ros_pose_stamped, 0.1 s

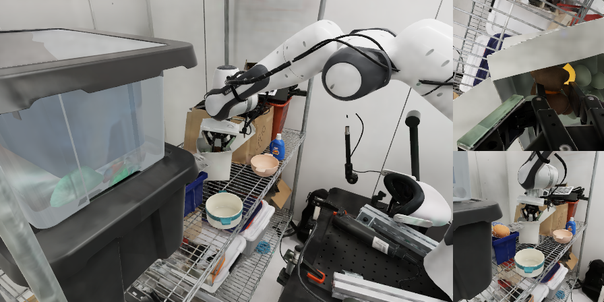R 786 -132 122, 16 -3 -99, 87 48 12, 30. Camera 219 621 650, 50 -72 -49, -82 -57 0
pose: {position: {x: 0.7859, y: -0.1320, z: 0.1217}, orientation: {x: 0.509, y: 0.857, z: 0.026, w: 0.078}}
gripper: {position: 0.0305}

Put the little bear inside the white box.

pose: {position: {x: 0.7878, y: -0.1327, z: 0.1219}, orientation: {x: 0.507, y: 0.858, z: 0.029, w: 0.080}}
gripper: {position: 0.0001}
